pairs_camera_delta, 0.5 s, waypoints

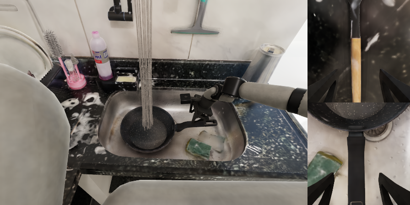R 180 64 702, -34 64 68, 2 -72 69, 62. L -452 177 459, 2 62 78, 60 62 -50, 56. Base. Camera 682, 1 -70 -72

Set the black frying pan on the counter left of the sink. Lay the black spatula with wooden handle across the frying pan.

R: position x=-18 y=+39 z=+42 rotation rx=-0.2 ry=-0.7 rz=-0.9 grip=+1 | L: position x=-10 y=+11 z=+11 rotation rx=+1.1 ry=-1.5 rz=-0.1 grip=-11
